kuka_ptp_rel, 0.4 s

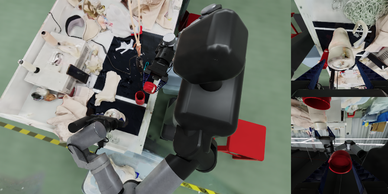R joints 2 -64 29 -135 -152 31 -20, 210 -1 295, 17 99 0, -99 17 0, 64. L joints -54 72 -34 -106 97 83 -49, 369 185 199, 2 -32 -95, 100 7 0, 102. Camera 171 211 962, 7 -24 -97, -96 -28 0

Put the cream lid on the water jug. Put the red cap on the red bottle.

R: GRIP(24.3)
L: PTP_REL {A1 6.60, A2 9.11, A3 11.24, A4 -9.39, A5 9.11, A6 -6.74, A7 8.37}
L: GRIP(103.4)
